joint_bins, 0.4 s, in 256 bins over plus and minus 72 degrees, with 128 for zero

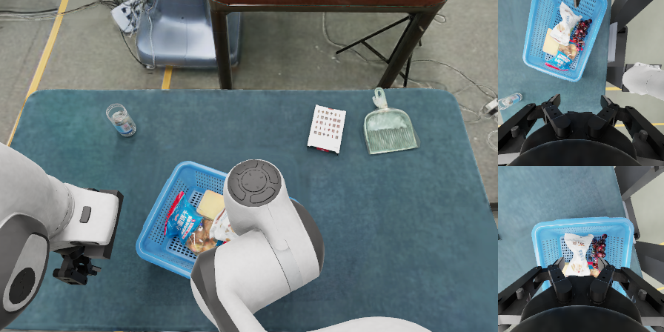R joints 5 -6 27 -147 4 141 96, 380 -22 158, 0 -1 -100, -92 38 -1, 70. L joints 0 -39 -1 -154 1 114 45, 328 250 291, -2 2 -100, -100 1 2, 85. Camera 236 -21 862, 40 2 -92, 4 -100 -1

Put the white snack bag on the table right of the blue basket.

129 131 127 129 127 130 129 210 128 128 128 128 128 128 128 255
